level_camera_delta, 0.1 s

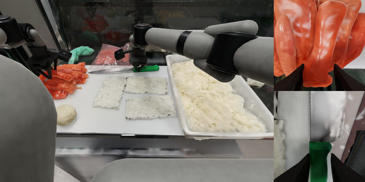R 5 414 565, -3 99 17, -12 -17 98, 32. L -371 369 460, -4 100 -1, 1 -1 -100, 44. Base. Camera 444, 0 72 69, 100 0 0

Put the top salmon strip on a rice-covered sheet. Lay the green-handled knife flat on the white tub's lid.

R511498499499501500497 L499475504502500501498 B500500500
